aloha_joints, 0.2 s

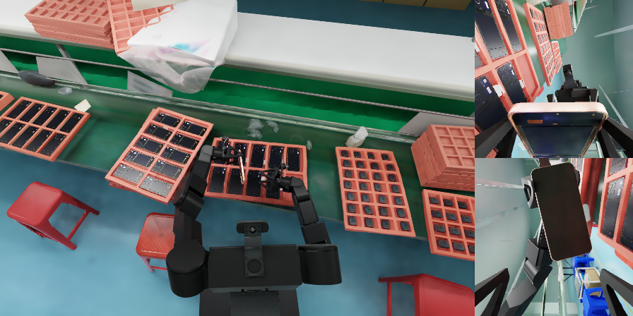R joints -17 17 12 -91 -110 -14 61, 456 -78 193, 29 96 0, 0 0 -100, 97. L joints 57 -8 -43 27 121 -26 -85, 581 26 192, -13 -98 -14, -24 -10 97, 76. Camera -149 40 1312, 54 0 -84, -3 -100 -2
[0.990, -0.148, -0.756, 0.474, 2.113, -0.449, -1.479, 0.76, -0.302, 0.292, 0.207, -1.581, -1.914, -0.245, 1.068, 0.97]

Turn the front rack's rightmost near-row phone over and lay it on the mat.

[0.990, -0.146, -0.756, 0.477, 2.112, -0.449, -1.475, 0.36, -0.303, 0.292, 0.208, -1.575, -1.912, -0.240, 1.072, 0.99]
